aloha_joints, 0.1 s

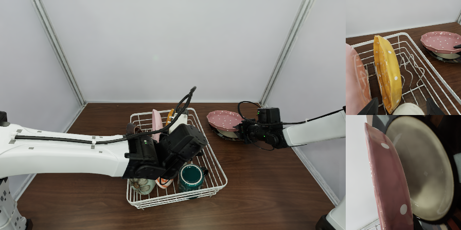R joints 10 102 45 22 -11 89, 440 -293 63, 75 31 -58, -57 -13 -81, 17. L joints -73 108 82 -16 -51 -34, 270 -23 197, 88 -22 -42, -25 -97 -1, 55. Camera -87 5 582, 77 0 -63, 0 -100 0
[-1.271, 1.893, 1.438, -0.273, -0.885, -0.588, 0.59, 0.178, 1.789, 0.779, 0.379, -0.184, 1.547, 0.19]

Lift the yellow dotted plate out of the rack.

[-1.259, 1.930, 1.397, -0.304, -0.864, -0.651, 0.59, 0.164, 1.793, 0.751, 0.496, -0.104, 1.530, 0.00]
